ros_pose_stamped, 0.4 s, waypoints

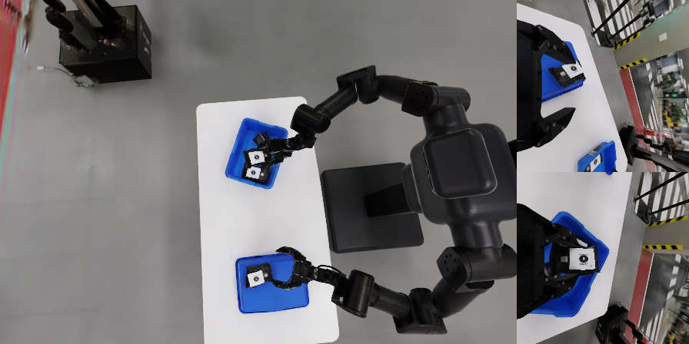R 523 -232 155, 67 -4 -74, 11 -98 15, 65. L 519 227 204, 79 -17 -59, -32 -94 -15, 100. Camera 559 103 1282, -2 -23 -97, -100 8 0
right_pose: {position: {x: 0.5227, y: -0.2324, z: 0.1555}, orientation: {x: 0.929, y: 0.080, z: 0.356, w: 0.051}}
right_gripper: {position: 0.0652}
left_pose: {position: {x: 0.5195, y: 0.2270, z: 0.2041}, orientation: {x: 0.875, y: -0.178, z: 0.451, w: 0.005}}
left_gripper: {position: 0.0997}

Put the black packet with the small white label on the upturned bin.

right_pose: {position: {x: 0.5047, y: -0.1597, z: 0.1777}, orientation: {x: 0.867, y: 0.297, z: 0.398, w: 0.036}}
right_gripper: {position: 0.0439}
left_pose: {position: {x: 0.4906, y: 0.1835, z: 0.2185}, orientation: {x: 0.812, y: -0.359, z: 0.461, w: 0.012}}
left_gripper: {position: 0.0999}
